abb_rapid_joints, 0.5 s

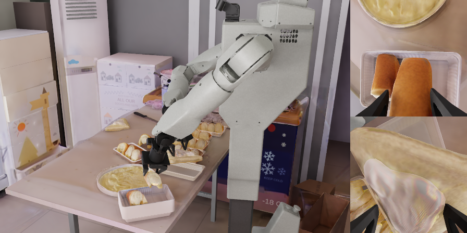R joints -59 -16 97 101 17 -40 83, 321 130 115, -19 -3 -98, 66 74 -15, 75. L joints -6 106 -38 -114 42 9 20, 394 471 174, 31 -27 -91, -90 -41 -19, 48. Camera 124 1788 903, 12 -93 -34, -99 -13 0
T_ROB_R: MoveAbsJ [-59.4,-15.9,96.7,101.5,17.1,-39.7,82.5], vmax, fine, tool0;
T_ROB_R: g_MoveTo 75.0;
T_ROB_L: MoveAbsJ [-6.3,105.6,-37.9,-113.7,42.1,8.8,20.1], vmax, fine, tool0;
T_ROB_L: g_MoveTo 48.3;

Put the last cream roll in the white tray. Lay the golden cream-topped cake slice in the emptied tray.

T_ROB_R: MoveAbsJ [-56.4,-15.6,97.2,97.3,17.0,-35.8,79.1], vmax, fine, tool0;
T_ROB_R: g_MoveTo 72.3;
T_ROB_L: MoveAbsJ [-8.2,102.0,-38.4,-112.9,39.0,8.7,18.5], vmax, fine, tool0;
T_ROB_L: g_MoveTo 46.9;
